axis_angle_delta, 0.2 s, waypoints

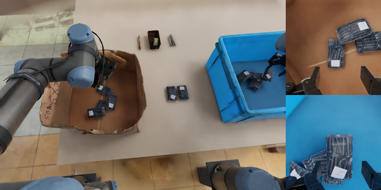R 511 -730 109, -1 2 -100, -69 -72 -1, 66. L 501 218 159, 1 1 -100, -87 49 0, 65. Camera 119 55 835, 39 -5 -92, -9 -100 2

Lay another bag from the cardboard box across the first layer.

right position: 0.0 0.0 0.0; gripper: 6.5
left position: 0.1 0.1 -1.7; rotation: 0.15 0.09 -0.99 0.8
